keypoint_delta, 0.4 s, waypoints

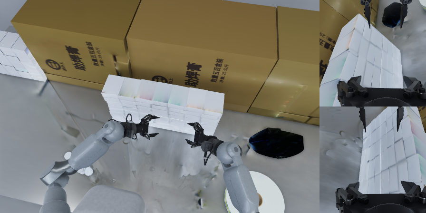R 136 1197 563, -50 61 61, 10 -66 75, 88. L -17 1196 599, 76 54 38, -10 66 -75, 89. Camera 1511, -1 86 52, 100 1 0

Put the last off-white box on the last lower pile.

done
